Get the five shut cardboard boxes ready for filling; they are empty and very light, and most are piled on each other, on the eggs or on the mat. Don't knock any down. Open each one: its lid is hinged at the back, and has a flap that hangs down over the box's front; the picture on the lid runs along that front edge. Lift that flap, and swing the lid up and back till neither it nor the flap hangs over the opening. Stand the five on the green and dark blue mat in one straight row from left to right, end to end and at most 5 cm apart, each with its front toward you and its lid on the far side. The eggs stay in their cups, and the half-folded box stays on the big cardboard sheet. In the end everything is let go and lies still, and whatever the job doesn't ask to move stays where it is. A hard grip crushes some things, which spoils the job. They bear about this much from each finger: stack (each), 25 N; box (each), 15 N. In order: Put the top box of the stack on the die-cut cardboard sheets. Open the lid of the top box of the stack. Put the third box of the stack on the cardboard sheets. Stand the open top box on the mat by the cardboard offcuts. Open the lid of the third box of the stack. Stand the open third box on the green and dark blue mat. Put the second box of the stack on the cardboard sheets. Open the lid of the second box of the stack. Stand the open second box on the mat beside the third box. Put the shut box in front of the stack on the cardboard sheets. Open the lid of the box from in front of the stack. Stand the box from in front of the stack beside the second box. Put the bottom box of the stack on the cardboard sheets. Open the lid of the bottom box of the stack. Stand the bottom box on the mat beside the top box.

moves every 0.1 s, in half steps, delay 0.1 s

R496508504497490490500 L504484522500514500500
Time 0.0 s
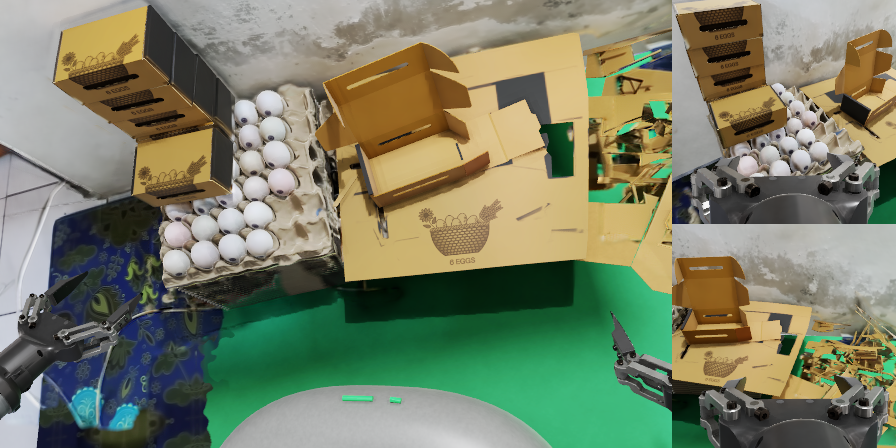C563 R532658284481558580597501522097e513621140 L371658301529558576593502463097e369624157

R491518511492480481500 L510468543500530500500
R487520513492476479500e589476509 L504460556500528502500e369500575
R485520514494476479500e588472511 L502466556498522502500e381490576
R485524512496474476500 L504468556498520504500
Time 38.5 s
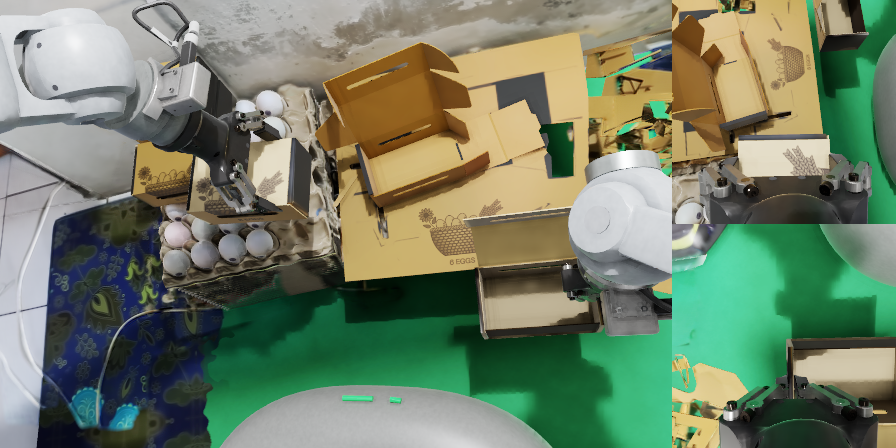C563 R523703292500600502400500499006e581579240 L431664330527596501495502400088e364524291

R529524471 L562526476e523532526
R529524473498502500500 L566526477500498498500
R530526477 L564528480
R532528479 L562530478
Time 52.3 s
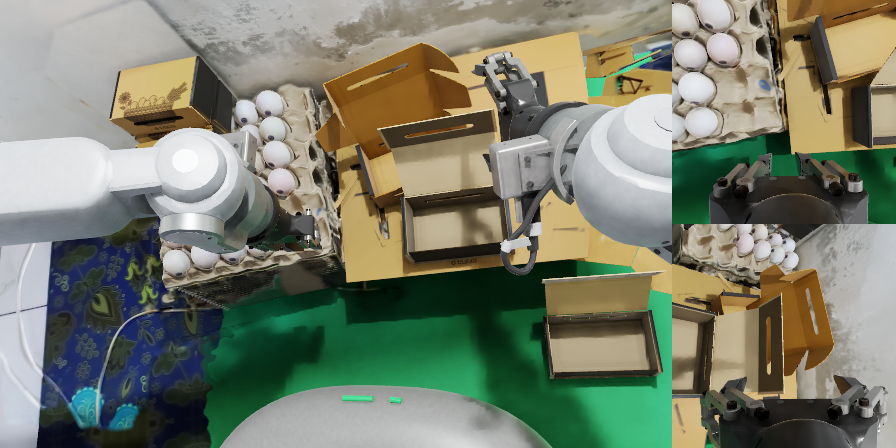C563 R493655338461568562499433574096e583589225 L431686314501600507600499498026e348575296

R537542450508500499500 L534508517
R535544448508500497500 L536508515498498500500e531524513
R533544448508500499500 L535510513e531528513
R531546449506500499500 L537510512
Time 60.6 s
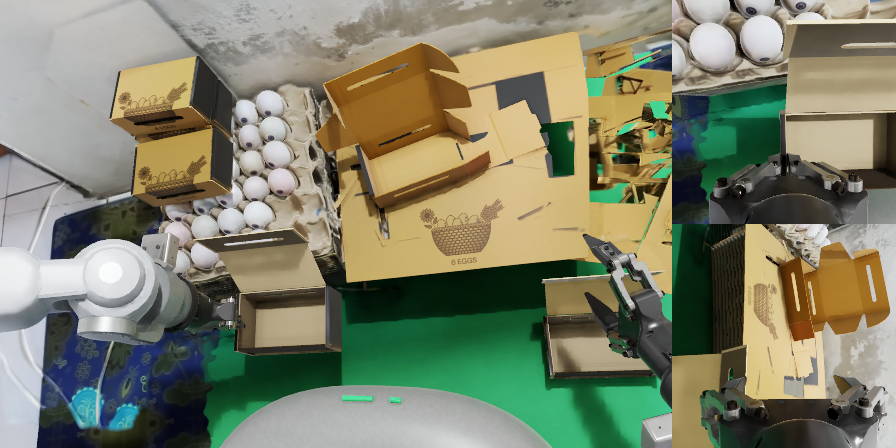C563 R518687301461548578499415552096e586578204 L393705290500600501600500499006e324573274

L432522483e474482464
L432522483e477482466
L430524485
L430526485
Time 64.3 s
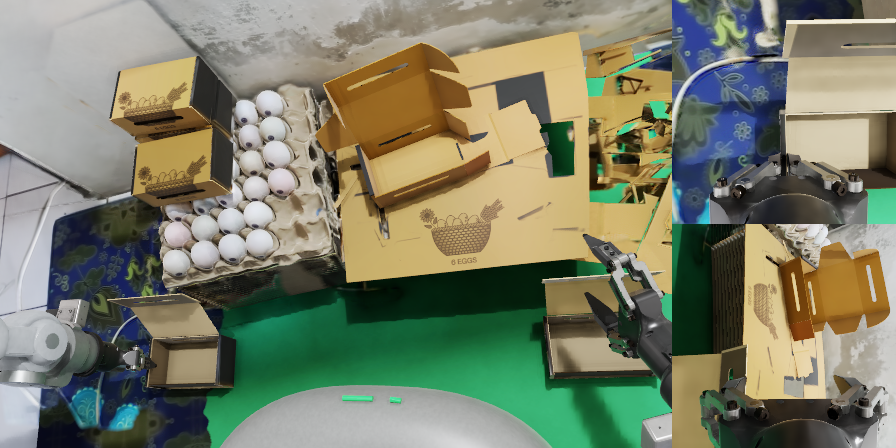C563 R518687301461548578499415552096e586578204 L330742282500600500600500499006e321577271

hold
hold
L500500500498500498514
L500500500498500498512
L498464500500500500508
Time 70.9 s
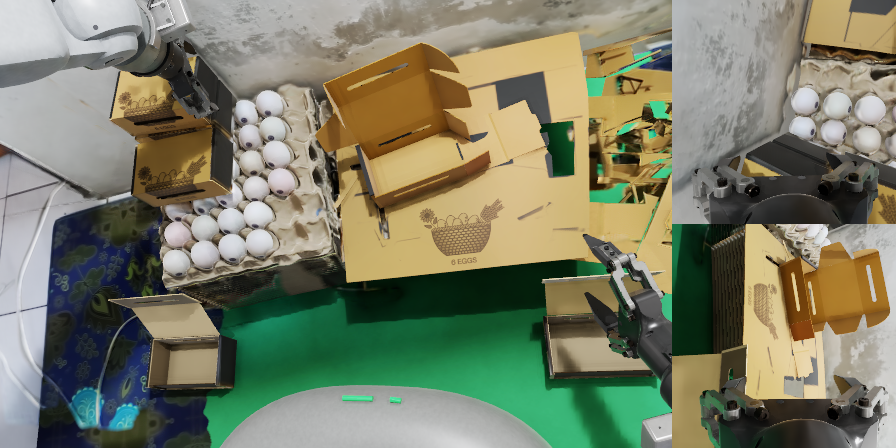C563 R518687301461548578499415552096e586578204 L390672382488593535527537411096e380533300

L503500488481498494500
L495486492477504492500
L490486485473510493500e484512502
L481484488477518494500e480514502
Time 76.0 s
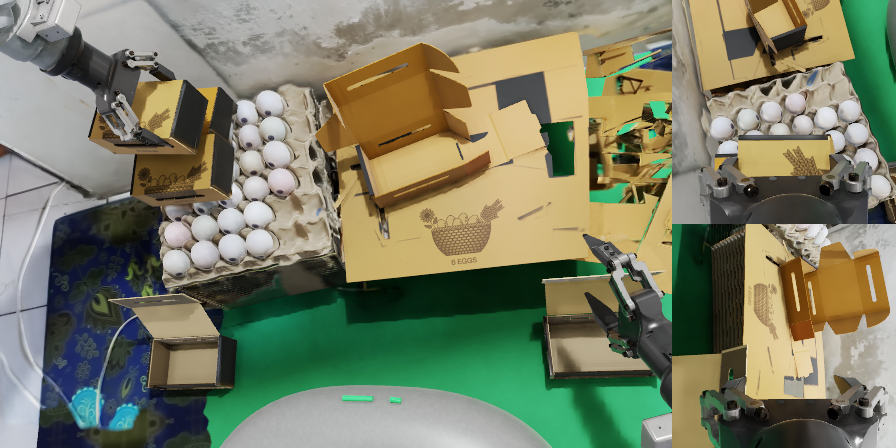C563 R518687301461548578499415552096e586578204 L388661359527596497486501401088e357531291

L550494439498498500500e484474476
L561496444
L565496447
L564500452500500498500
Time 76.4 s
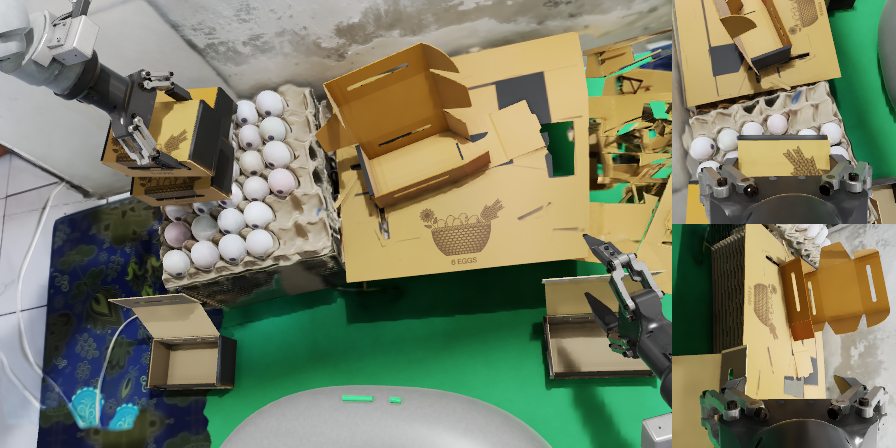C563 R518687301461548578499415552096e586578204 L398660348526596498488501401088e355525287

L564500454
L566504453498500498500
L568504459500498500500e504500502
L569506461e505504506
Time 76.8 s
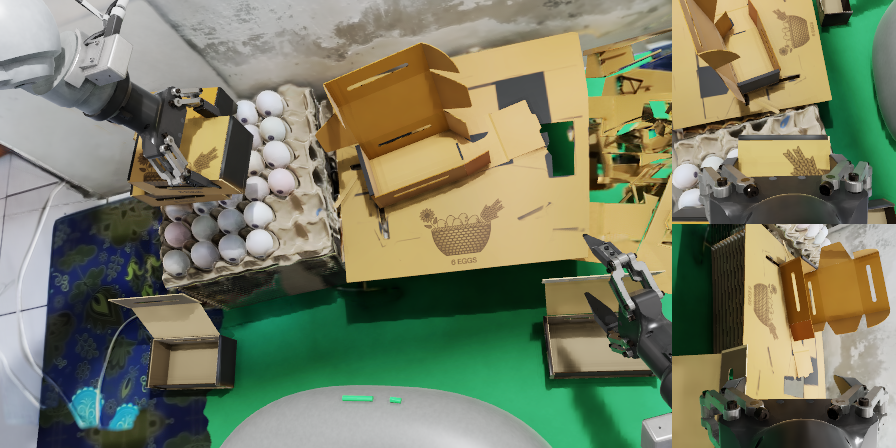C563 R518687301461548578499415552096e586578204 L410660340527596499490501400088e358522286

L572508461
L569514463498500498500
L569514465
L567514465500498500500
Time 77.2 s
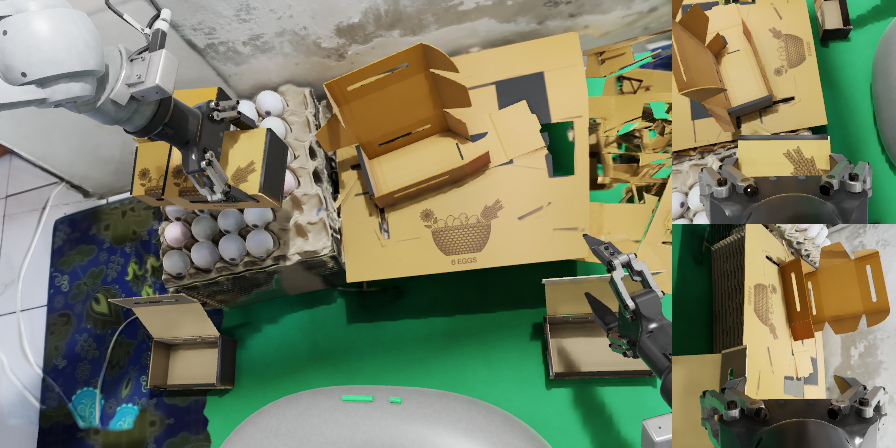C563 R518687301461548578499415552096e586578204 L423662334527596500492502400088e360523288

L569514467
L569516467e520522522
L569518469498500498500e520524524
L572518473
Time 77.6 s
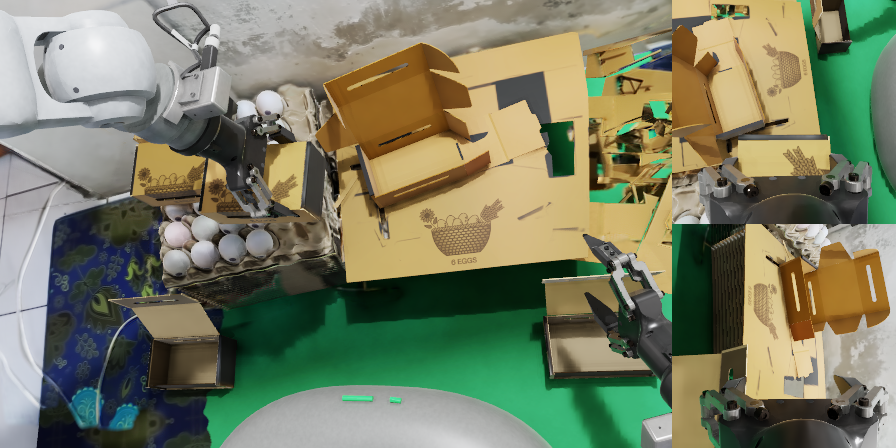C563 R518687301461548578499415552096e586578204 L436665328527596500494502400088e366525292

L570520473500498500500
L568522475
L568522473
L568524479500498498500
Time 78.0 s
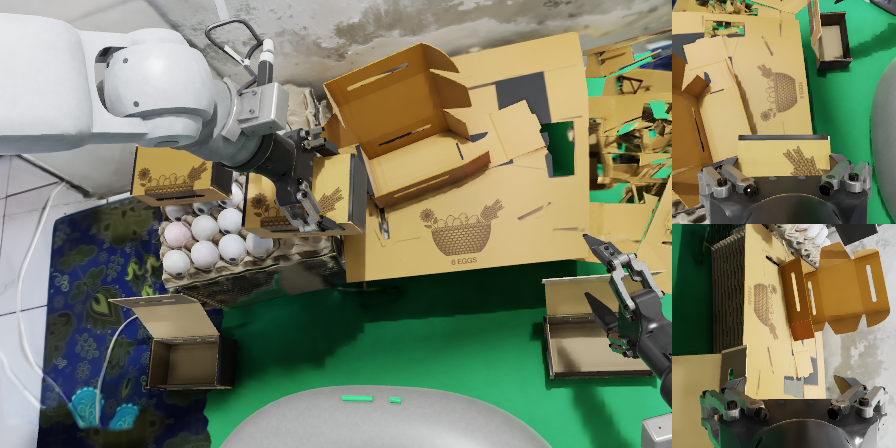C563 R518687301461548578499415552096e586578204 L450669324527596501496502400088e374530297

L569524483
L567526483
L569528485500498500500
L567530487
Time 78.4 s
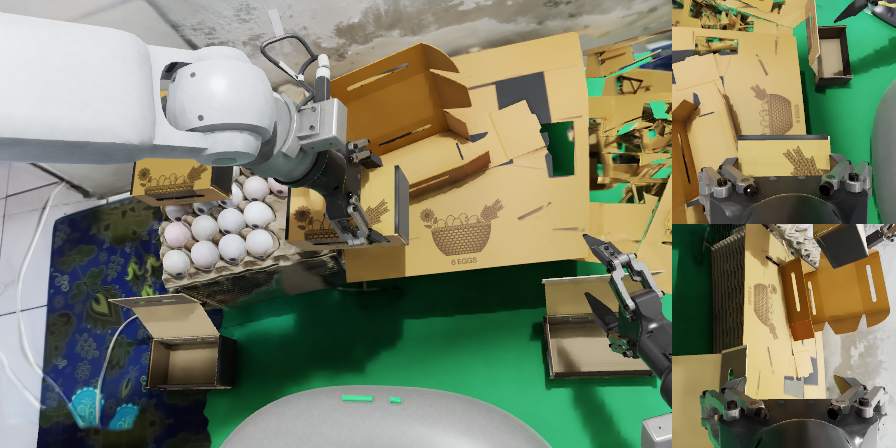C563 R518687301461548578499415552096e586578204 L463674320527596502498502400088e383535301

L567530487
L565532492500498498500
L565534492e538554516
L562540494500498500500e536560515
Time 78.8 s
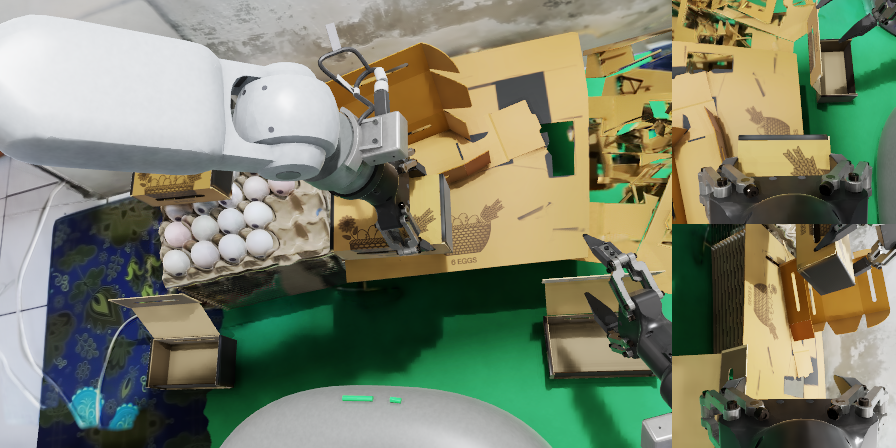C563 R518687301461548578499415552096e586578204 L476681318527596502499502400088e394543304

L562540496500496500500
L560544500
L555548505502498498500
L533530505
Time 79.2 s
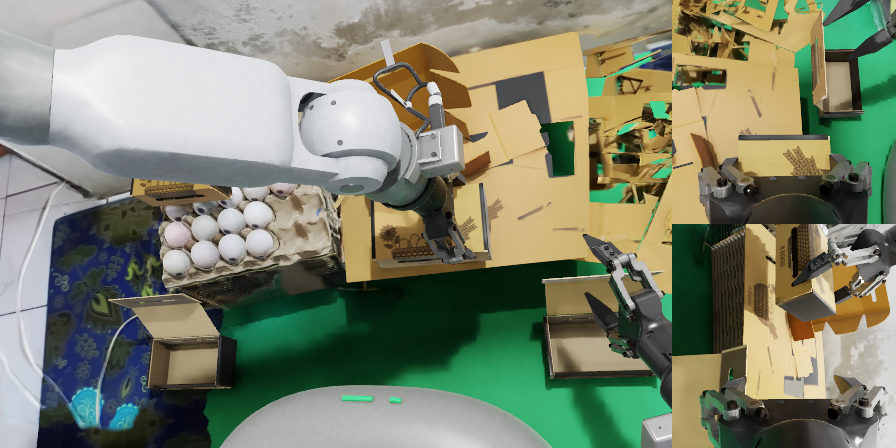C563 R518687301461548578499415552096e586578204 L487690318526596503501503400088e402554306

L524528504e506542503
L525534510500498498500e506552503
L523538506
L519518504
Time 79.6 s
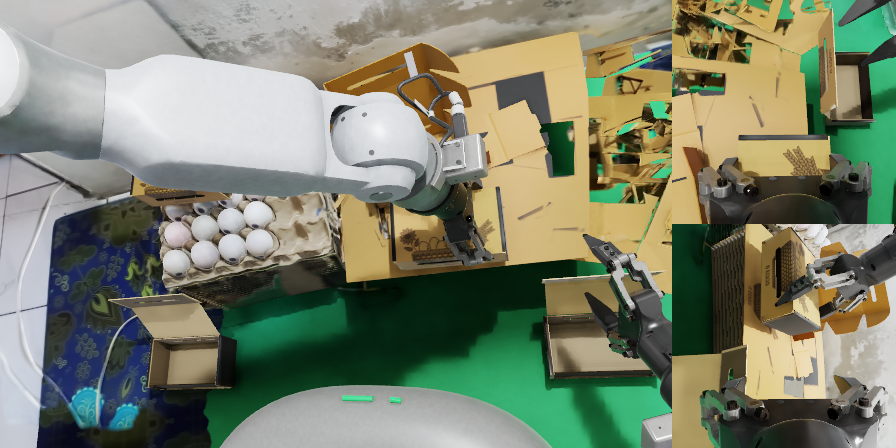C563 R518687301461548578499415552096e586578204 L491697319527596504502503400088e405563307

L512516503
L508518503
L506520499
L508516499
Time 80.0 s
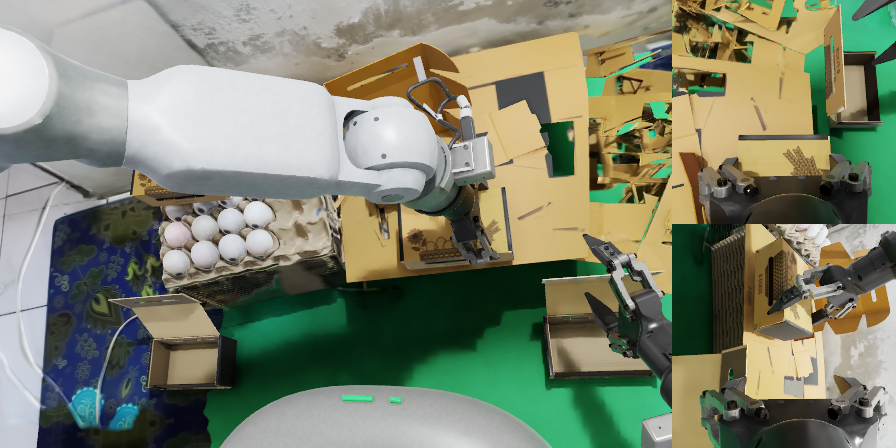C563 R518687301461548578499415552096e586578204 L493701320527596504503503400088e406568307

L508514499500498500500
L508512499
L508510499
L508510499
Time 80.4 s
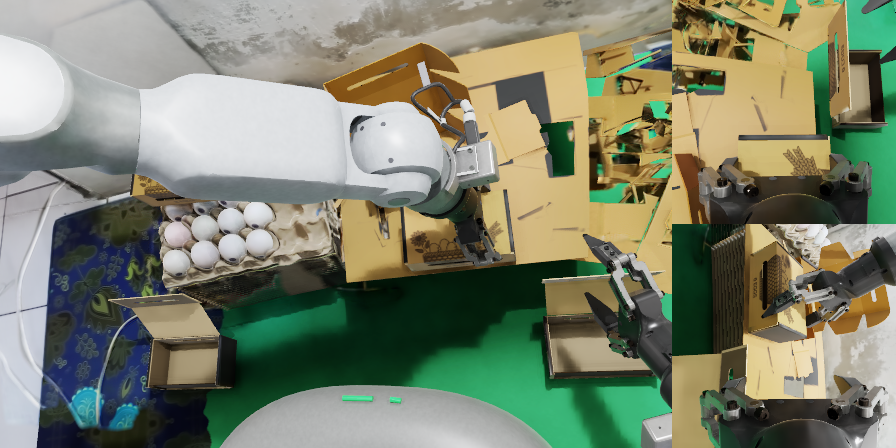C563 R518687301461548578499415552096e586578204 L493704321526596504504504400088e406571307

L508510499
L506506497
L504502498
L506500497
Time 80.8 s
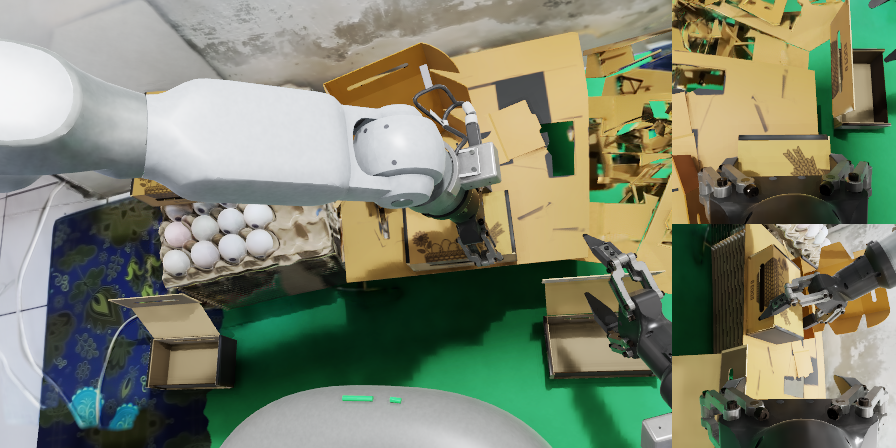C563 R518687301461548578499415552096e586578204 L494706321527596504504504400088e406573307

L506500497
L504500498
L504500496
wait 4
R487504493 L500500500500500500514
R477508488 L500498500500500500509
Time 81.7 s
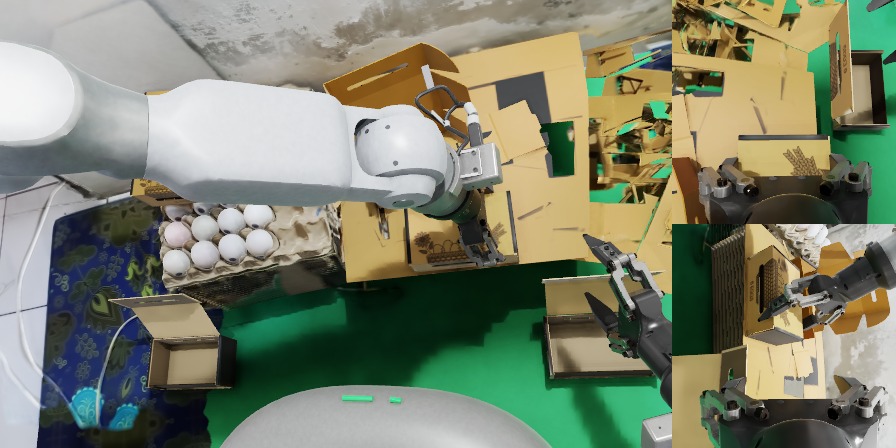C563 R518687301461548578499414552096e586578204 L494706321527596504504503400089e406573307

R464512483 L500468500500500500507
R464510485 L500440500
R473506489 L503446506
R473508491 L474464503500484500500
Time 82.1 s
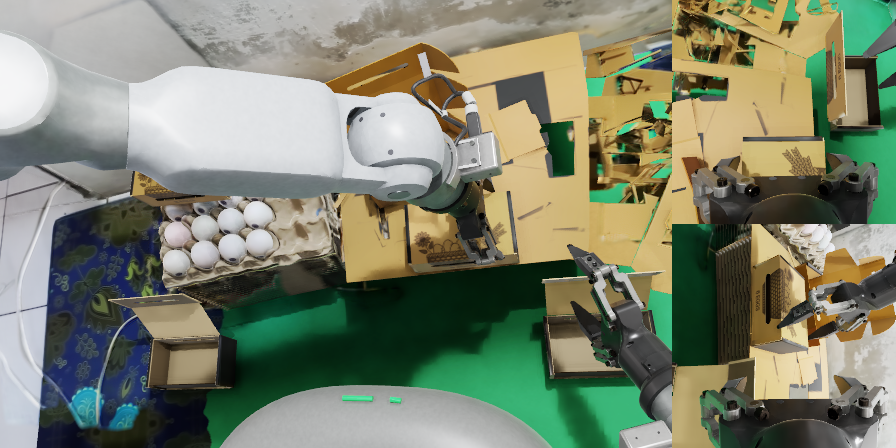C563 R513689299461548578499415552096e586581205 L495699321527596504503504400096e404569307

R469512489 L446470501498468504500
R459512490 L438472498496466504500e454466503
R459512492 L443474492496466502500e464460500
R459512496 L433480495498466504495
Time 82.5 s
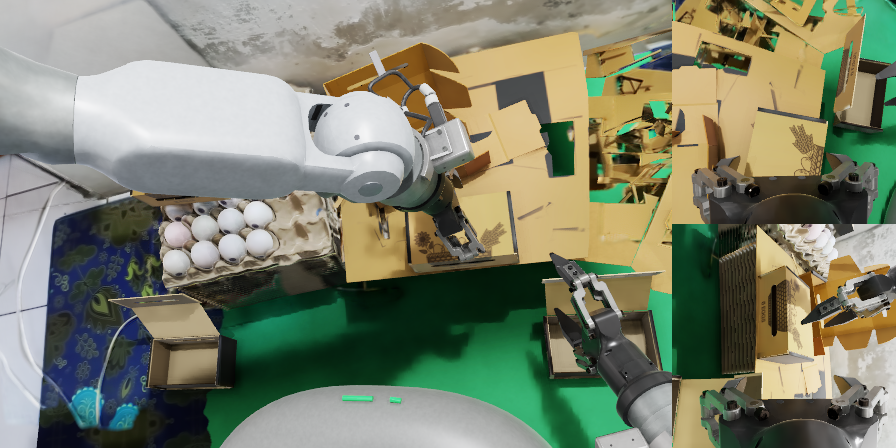C563 R507691298461548579499414552096e585585207 L485693321523597509526502403096e395564308

R459514496 L431484491496464504495
R458512500 L437486488496464504494
R458512502 L439484490496466502494e469466495
R460512506 L438488486496466502494e469466493
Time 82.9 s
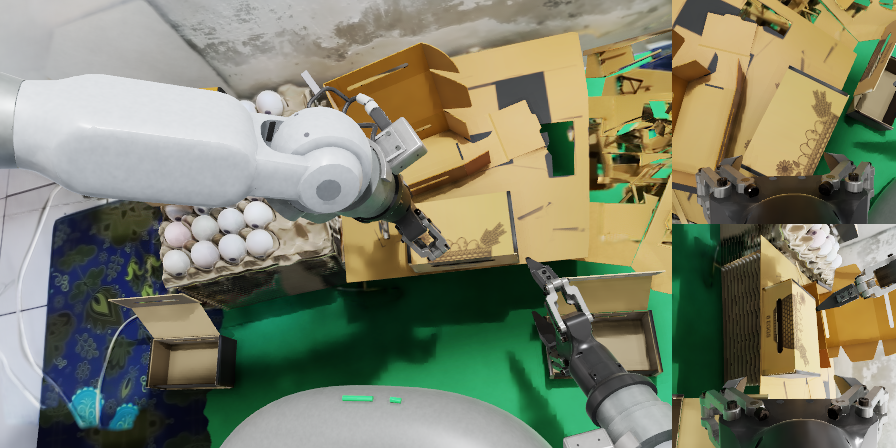C563 R500693298461548579499414552096e584591209 L471690320517598512551502414090e386560308

R463512508 L429492491498464504494
R465514512 L430494485496464504494
R465512515e488536503 L432494485494464503494
R468512517e488536501 L434494486496464502494
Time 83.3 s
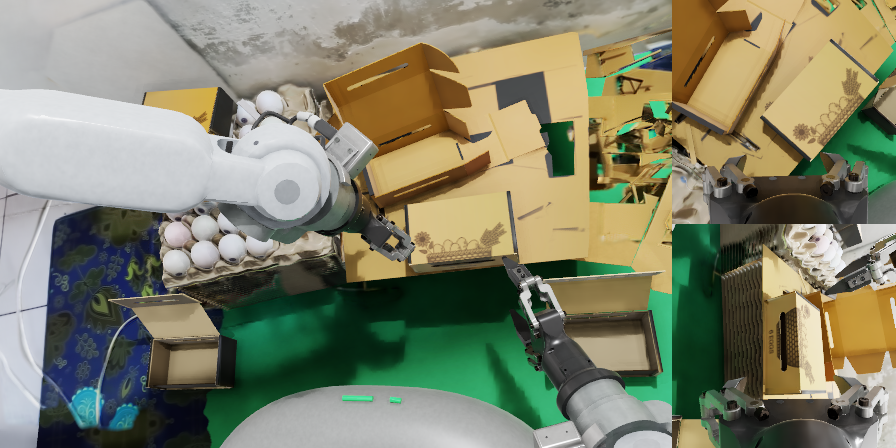C563 R493696299461549578499415552096e582598211 L457688317511598513572501430082e378556306

R470508523 L430496487496464502494
R470508525 L434496484494464503494
R470508525 L430496485494462503494
R473508527 L432496487496464500494e430516479
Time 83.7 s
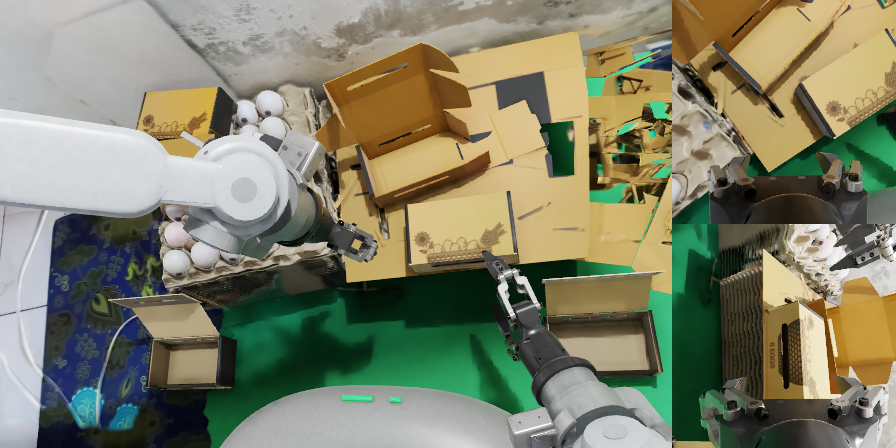C563 R488699303461549578499415552096e579604213 L443687314506599512588500452074e368555304

R475508529 L430496485496464500494e423524473
R484502518 L465498487496478500494
R486502517 L473496491496482498494
R486506517 L463494492498476498494e449522477
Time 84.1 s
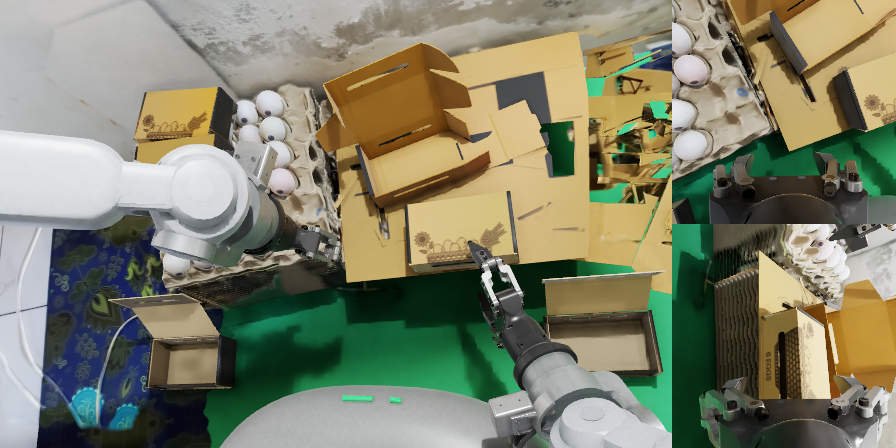C563 R484700307461548578499415552096e577609215 L432686312503599511596500472066e356558300

R484504520e490522499 L455496494498476500494e443528473
R491502513e493514493 L483498492498488498494
R493500511 L485496495498490500494
R493500511 L480496496498488500494
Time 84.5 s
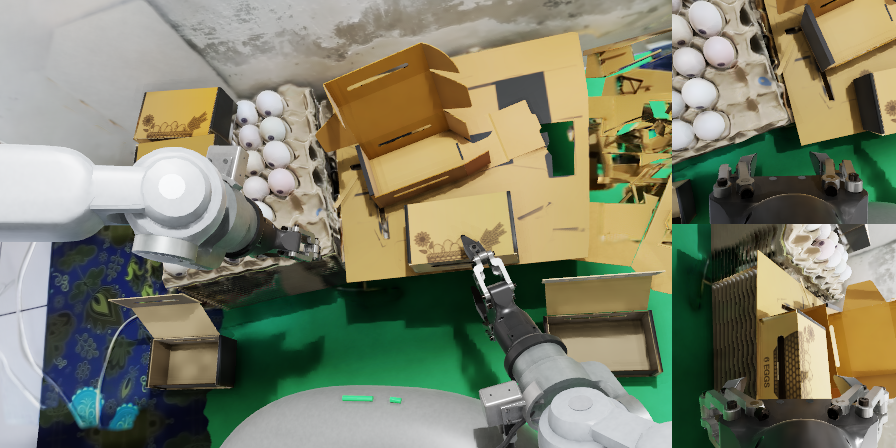C563 R482701310461548578499415552096e575612216 L426685311502600509599500484059e348562296

R491500511 L480496498498488500494e464530479
R493500511 L482498498498490500494e464536479
R495500509 L490500497500492498494
R497500508 L490498499500492498494
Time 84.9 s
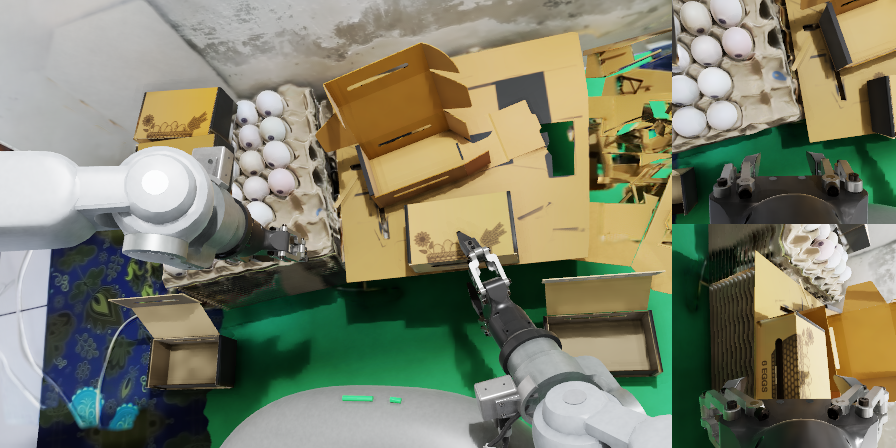C563 R480702311460548578499415552096e575613216 L422685310501600508600500491051e343566293

R497500508 L488498497500492500494
R495500509 L488498497500492500494e478524484
R495500509 L490498497498494500494e476530482
R499498506e497508490 L496500498498496498494
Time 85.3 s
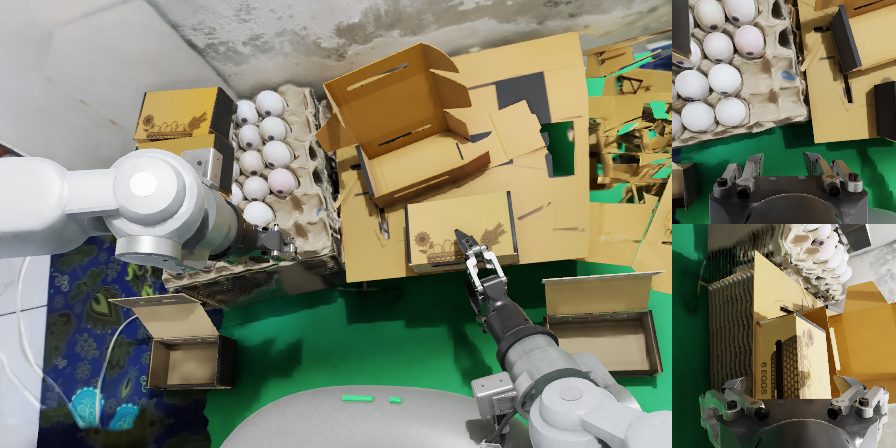C563 R479702312460548578499415552096e574614217 L420684310500600508600500496043e340568290

Re497506490 L500500502500498498494
L498500502500500500494
L498500502500500500494
L498500502500500500494
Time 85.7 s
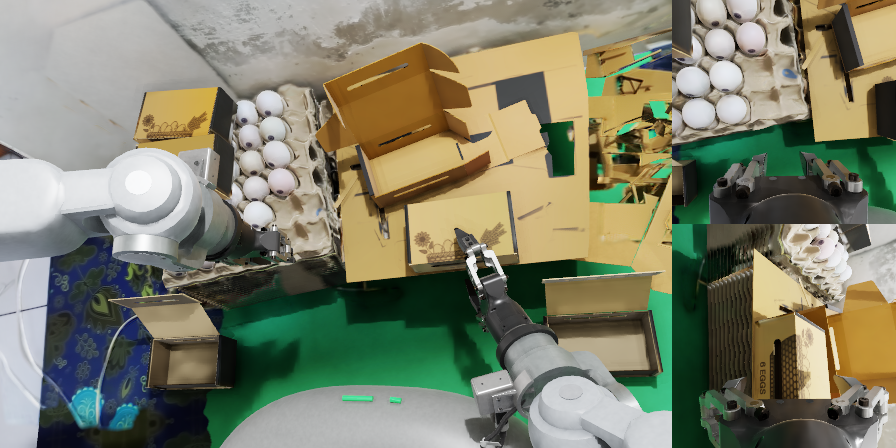C563 R480702313461548578499415552096e574615216 L419684309501600508600499497035e338570289

L498500502500498500494
L500500502500498500494
L500500502500500500495
hold
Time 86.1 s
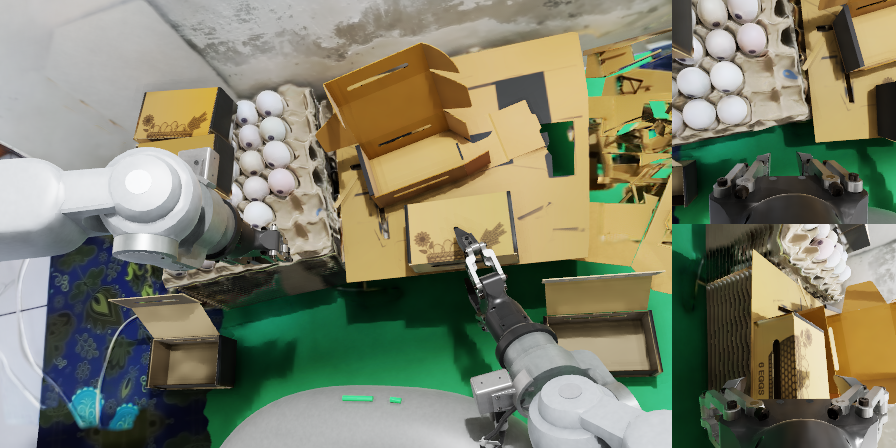C563 R479702313461548578499415552096e574615216 L419684310501600508600499497028e338570289

hold
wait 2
R498500516
R497500534
R500496538
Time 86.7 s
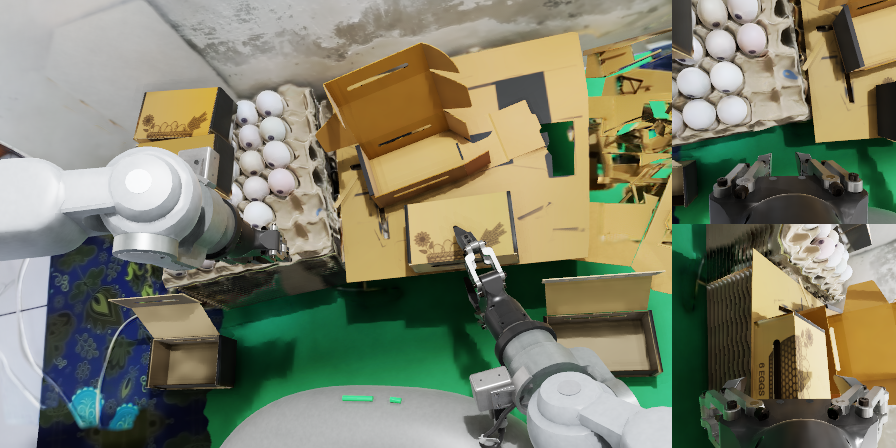C563 R479702315460549578499415552096e573615216 L419684310501600508600499497026e338570289

R501496528
R499494514
R499486510
R500472504
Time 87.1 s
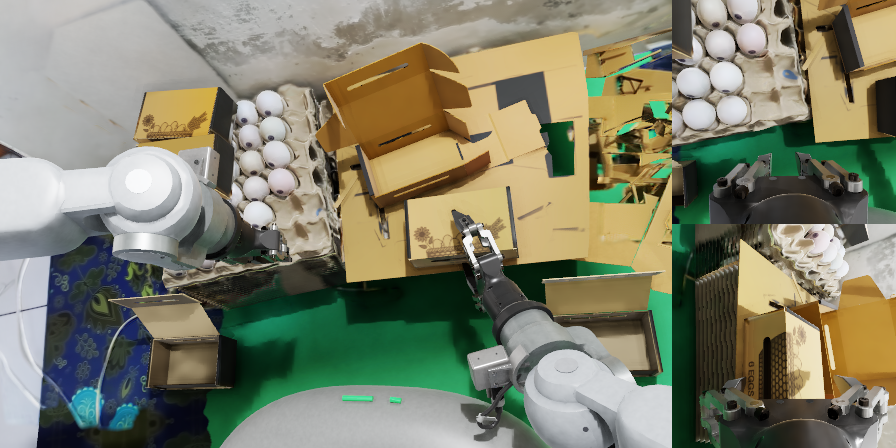C563 R479701319460548578499415552096e573616218 L419684310501600508600499497026e338570289

R502458502
R502448498e514480481
R502444496e514478477
R503478510
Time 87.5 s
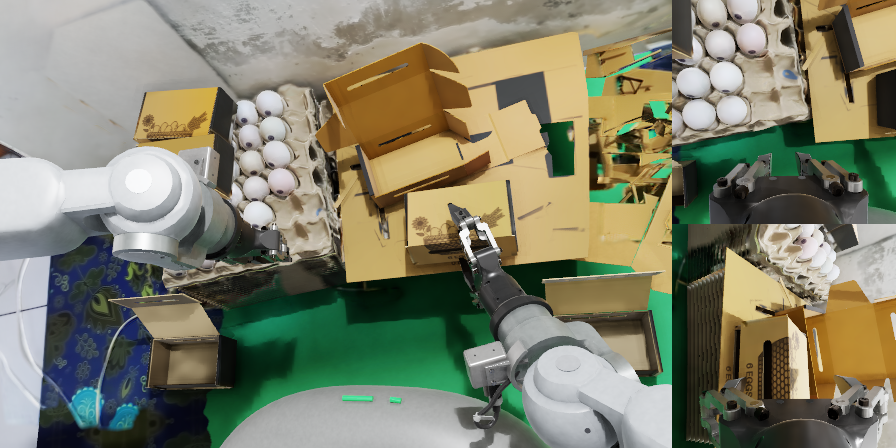C563 R479694319460549578499415553096e574613217 L419684310501600508600499497026e338570289

R502514524
R500498518
R499458508
R501434506
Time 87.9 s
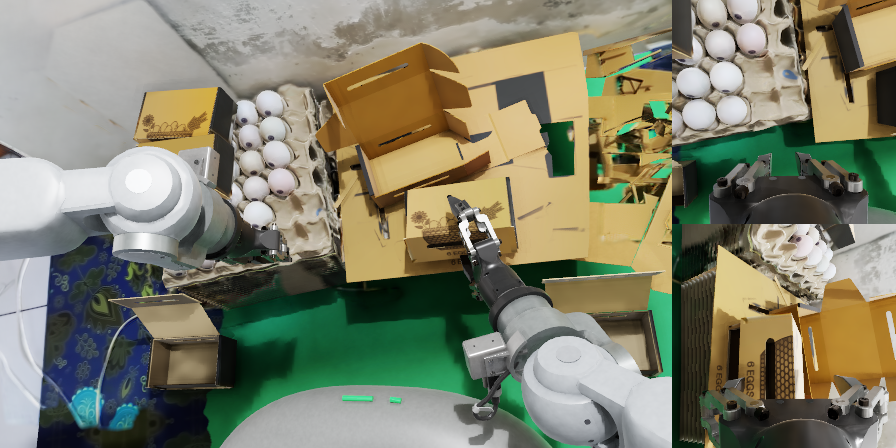C563 R479692321461549578499415553096e574613217 L419684310501600508600499497026e338570289

R501432508e515478484
R502476522e497506492
R502518536
R502494524
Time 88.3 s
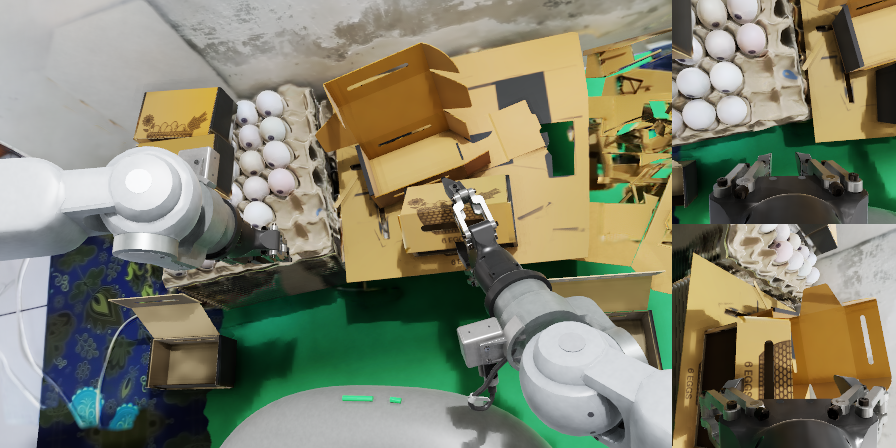C563 R479684324460548578499415552096e576611216 L419684310501600508600499497026e338570289

R501446508
R500416500
R501416494
R500424498494498501500e513476487
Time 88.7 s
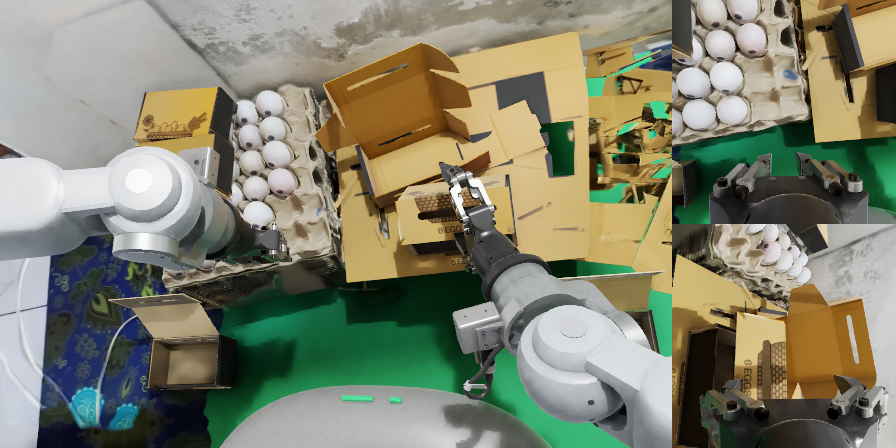C563 R479675326461549578499415553096e577609216 L419684310501600508600499497026e338570289

R501430506488498499500e509482493
R500438538488500499500
R498450560486500499500
R499468550490502501500
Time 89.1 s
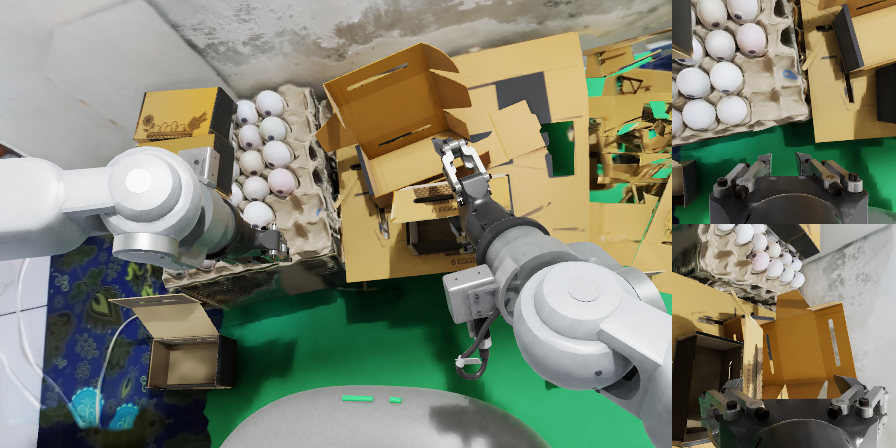C563 R479664329460557572498421562096e578606218 L419684310501600508600499497026e338570289

R501480554488502501500
R498492562478500500500
R499482574482500500500e466532568
R497494573482500500500e461534568
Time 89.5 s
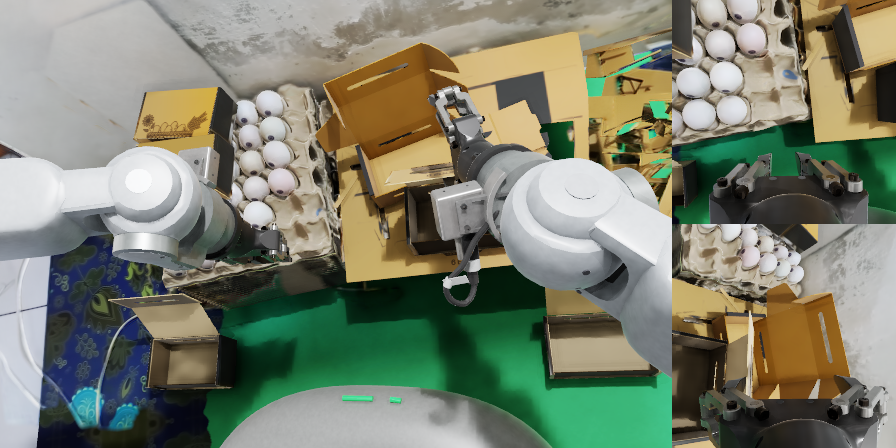C563 R479661340460566563497430571096e574609230 L419684310501600508600499497026e338570289

R495508575478502500500
R497508573480502500500
R496508545488500501500
R499472488
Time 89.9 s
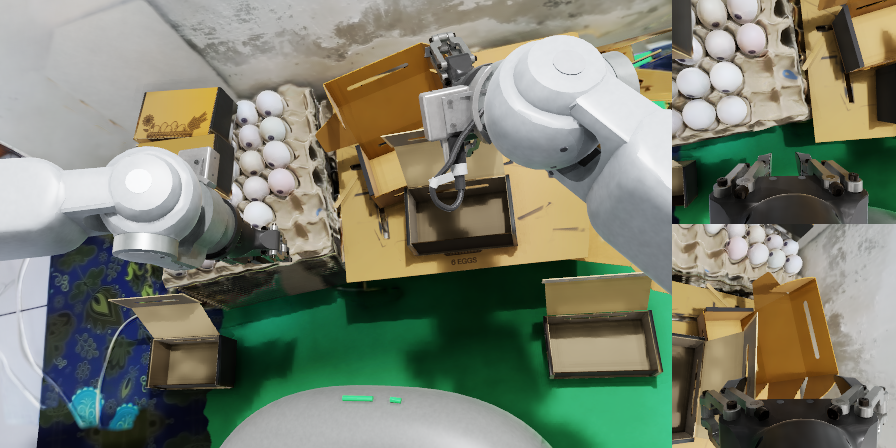C563 R478662353461574554498441580096e568612243 L419684310501600508600499497026e338570289

R500438442
R500444462
R503478490e501504492
R502500498e496510496
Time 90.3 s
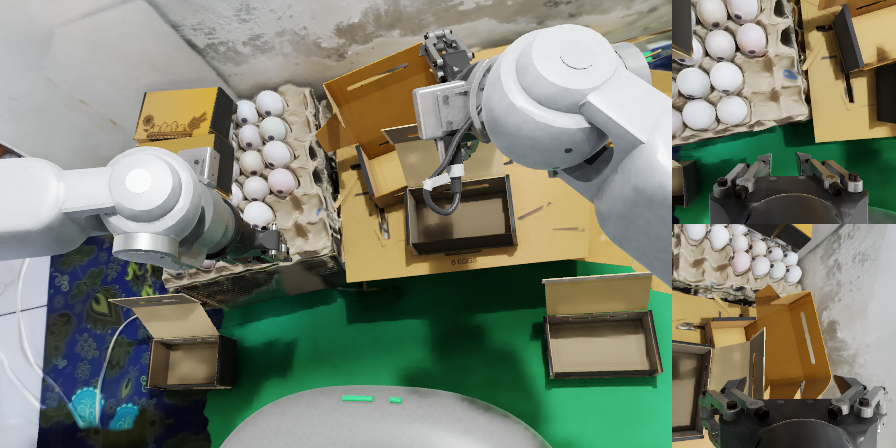C563 R478654347460575553497442581096e570610242 L419684310501600508600499497026e338570289

hold
hold
hold
hold
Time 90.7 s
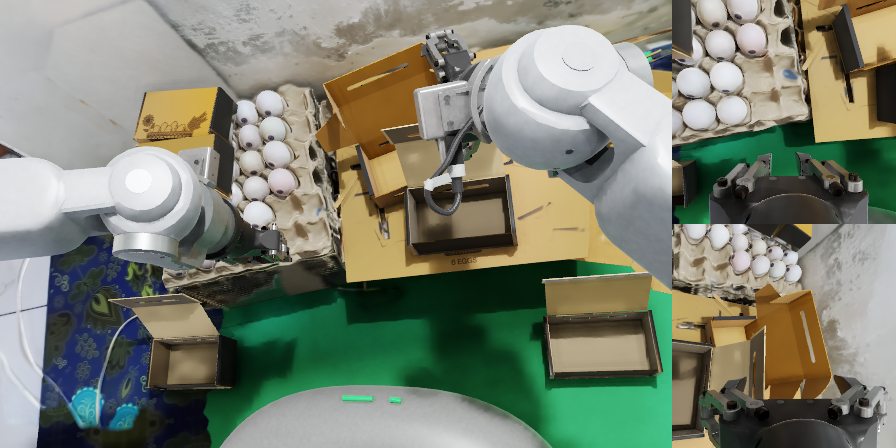C563 R478654347460575553498442581096e569611241 L419684310501600508600499497026e339570290

hold
R516514480504500500500 L517504506
R532526463508502499500 L533506513
R543536451508502499500 L542508518500498500500
R544530455510500499500 L540508522e532528521
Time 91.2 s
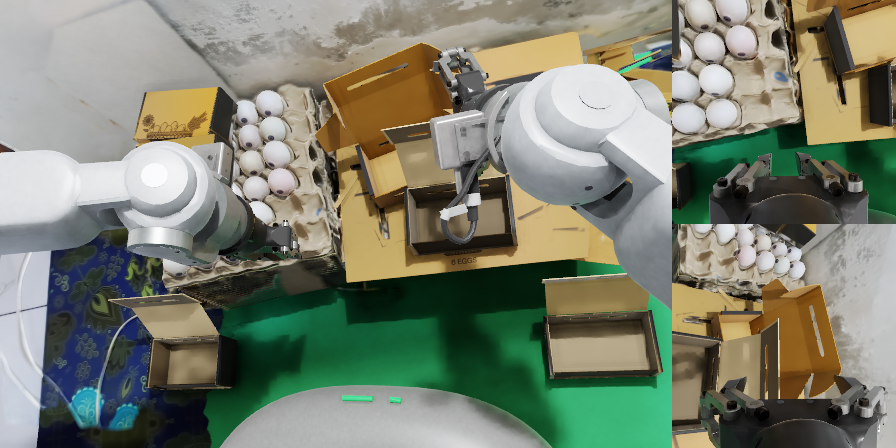C563 R482657343460573556498438579096e573610233 L424685311501600507600499497026e342571292

R546532453510500499500 L538506522498496500500e532532517
R546532453510500499500 L541506524
R546534453510500497500e523468427 L541506526
R546532453510500497500e519464432 L539506524
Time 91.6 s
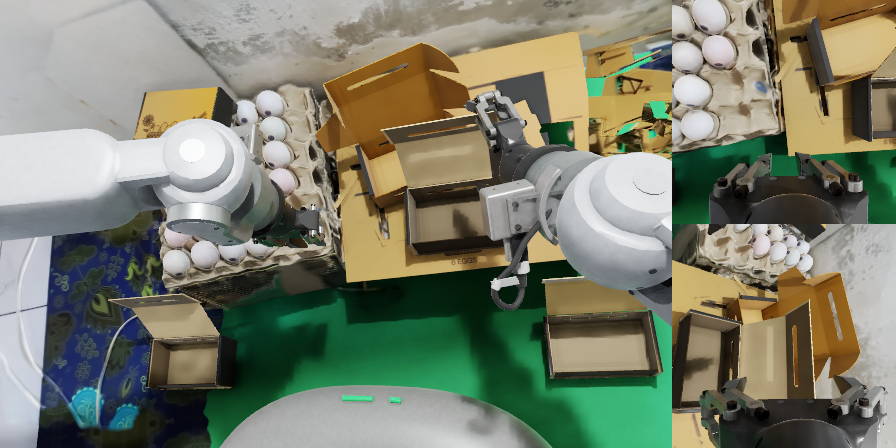C563 R490664333460568562498432573096e579604218 L432686315501600506600499498026e350575297

R544530453510502499500 L538506522498498500500
R546530455510502499500 L538508522
R544534453510500499500 L538508522e535528513
R544536453510500499500 L540508518498498500500e537530510
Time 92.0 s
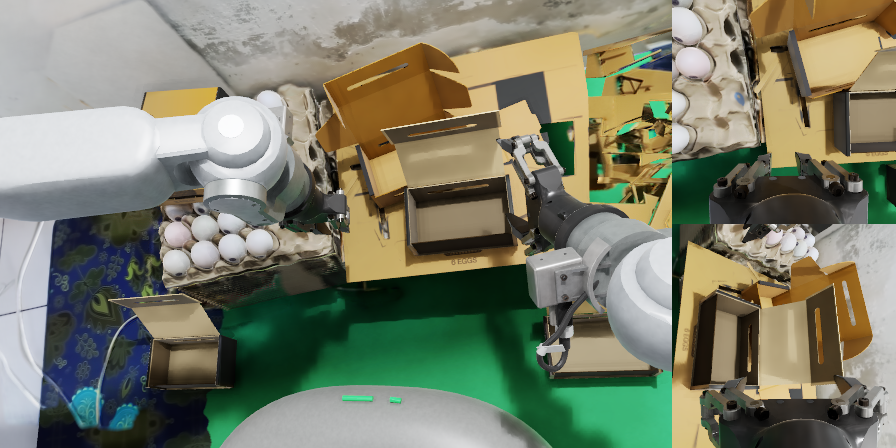C563 R498670325460562568499426567096e582596207 L441688320501600506600499499026e358577301

R545540449508500497500 L544510518
R547542449508500497500 L542510518498496500500
R545540451508500497500 L541512512
R545542449506500497500 L541512510
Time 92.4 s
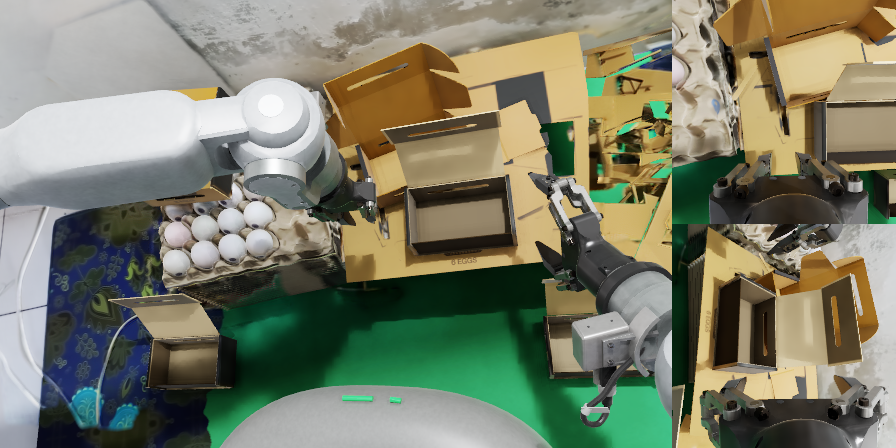C563 R506676316460556573499420561096e585586201 L450689323501600504600499500026e366581303

R542538454506500499500 L539512506
R538534460506500499500 L533512505
R531528469 L524510504498498500500e524526502
R518520482502500498500 L512506501e512522499
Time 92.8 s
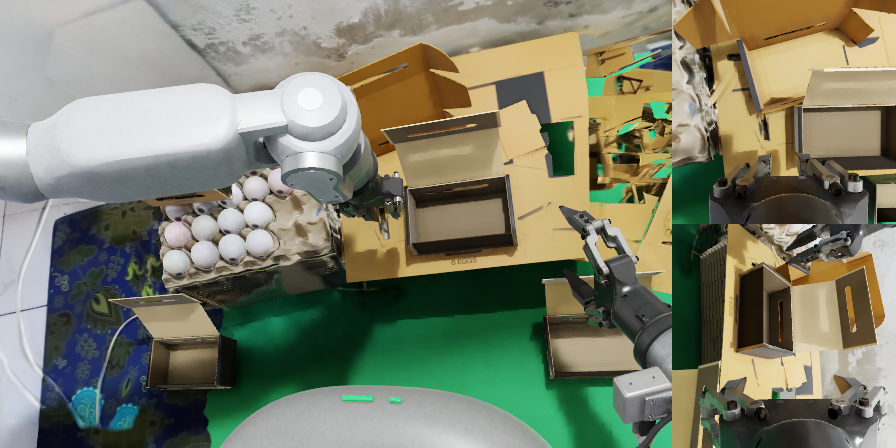C563 R513682308460552576499417556096e585581200 L457692324500600504600500500026e374584305

R515514486 L512504501
R514514483502500500500 L514504501
R514514483502500500500 L514504501
R513514485 L510504501
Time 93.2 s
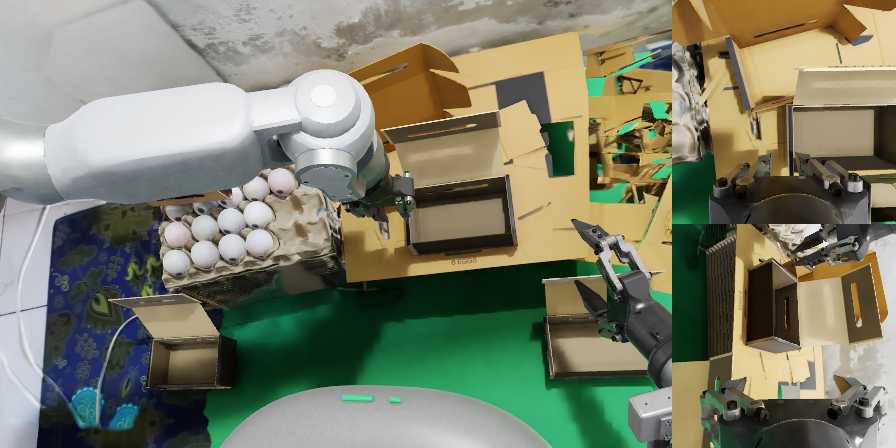C563 R515684305460550577499416554096e585580200 L460693324500600503600500501026e376586305

R511510489502500500500 L508504501
R509510489 L508504501500498502500
R509510489 L506504501
R509510489502500500500 L508504499e504514498
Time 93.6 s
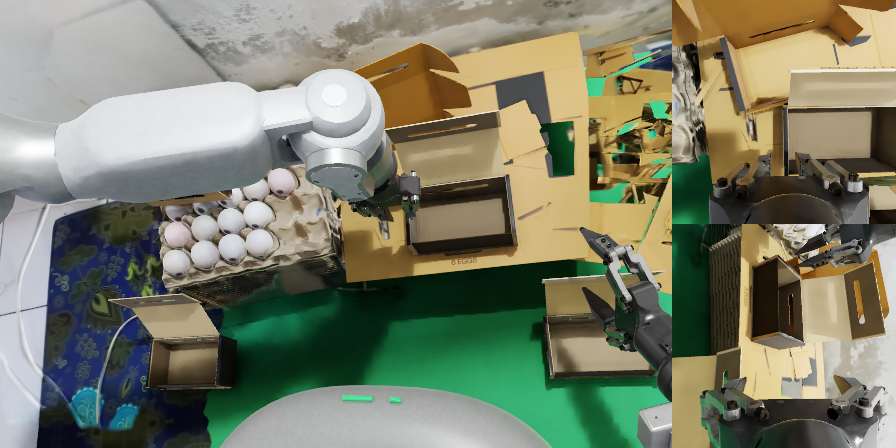C563 R517686303460549578499415553096e585580200 L462693324500600503600500501026e378587305

R509508491 L506504499e502514496
R505508493 L506502499
R502504498
hold
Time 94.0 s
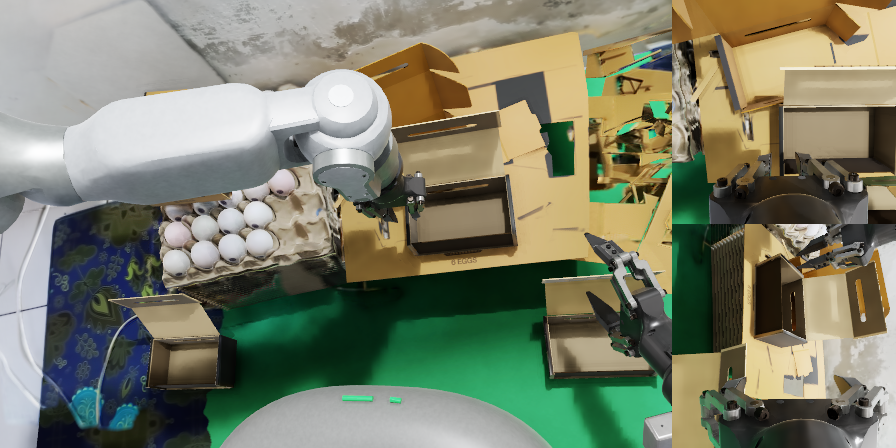C563 R518687302461548578499415552096e585580199 L463694324500600503600500502026e379589305

hold
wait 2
L498508502500500500495
L498518504500500500495
L498524502500500500494
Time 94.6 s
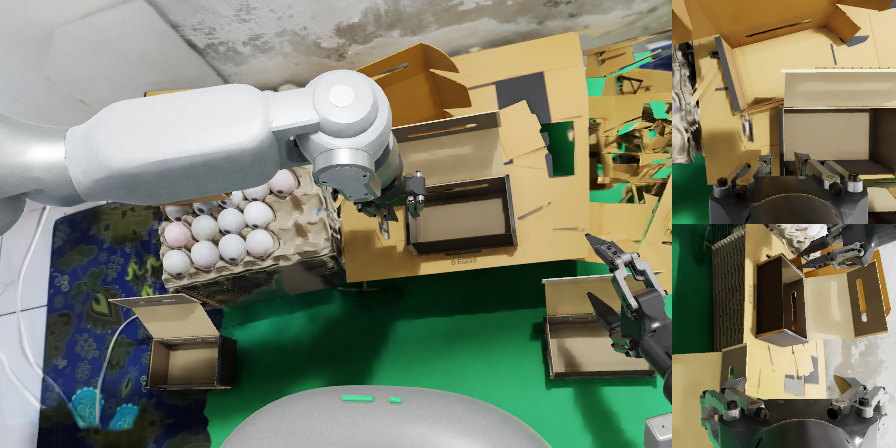C563 R519687301461548578499415552096e585580199 L463695324500600503600500502023e380589305

L496524500498502500494
L496524500498502500494
L498524502500500500494
L498524498500500500494
